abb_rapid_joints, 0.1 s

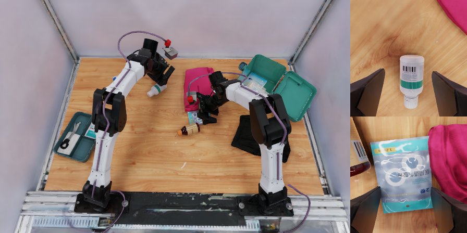R joints 21 123 87 -40 -32 -67, 391 -90 18, 0 57 -82, 100 3 2, 71. L joints -17 138 124 -39 14 26, 556 108 88, 49 -40 -78, -72 -69 -9, 69. Camera -170 18 979, 50 2 -87, 2 -100 -1
T_ROB_R: MoveAbsJ [21.0,122.7,87.2,-39.7,-32.1,-67.3], vmax, fine, tool0;
T_ROB_R: g_MoveTo 70.5;
T_ROB_L: MoveAbsJ [-17.0,137.6,124.0,-38.7,13.9,26.3], vmax, fine, tool0;
T_ROB_L: g_MoveTo 68.5;

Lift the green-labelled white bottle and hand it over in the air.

T_ROB_R: MoveAbsJ [18.9,121.1,87.3,-43.5,-32.3,-69.7], vmax, fine, tool0;
T_ROB_R: g_MoveTo 29.4;
T_ROB_L: MoveAbsJ [-16.9,138.2,116.3,-31.0,14.3,26.8], vmax, fine, tool0;
T_ROB_L: g_MoveTo 69.6;
